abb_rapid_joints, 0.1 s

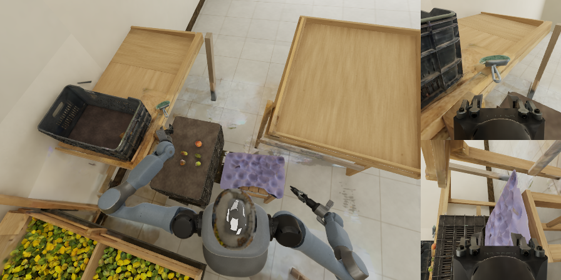R joints -104 39 35 73 92 -32 -58, 253 -392 147, 68 66 -30, -15 -28 -95, 57. L joints 127 10 -87 -112 -114 8 -50, 595 455 447, 80 28 -54, 34 -94 1, 50. Camera -1 -1 1552, 40 12 -91, 5 -99 -11
T_ROB_R: MoveAbsJ [-104.1,38.9,34.8,73.0,91.9,-32.5,-57.6], vmax, fine, tool0;
T_ROB_R: g_MoveTo 57.2;
T_ROB_L: MoveAbsJ [127.2,10.3,-86.8,-111.6,-114.2,7.7,-49.9], vmax, fine, tool0;
T_ROB_L: g_MoveTo 50.5;

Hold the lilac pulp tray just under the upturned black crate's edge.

T_ROB_R: MoveAbsJ [-88.1,42.4,18.6,55.4,91.0,-33.8,-66.7], vmax, fine, tool0;
T_ROB_R: g_MoveTo 55.8;
T_ROB_L: MoveAbsJ [128.9,23.8,-85.0,-101.2,-122.1,-0.5,-55.1], vmax, fine, tool0;
T_ROB_L: g_MoveTo 50.1;
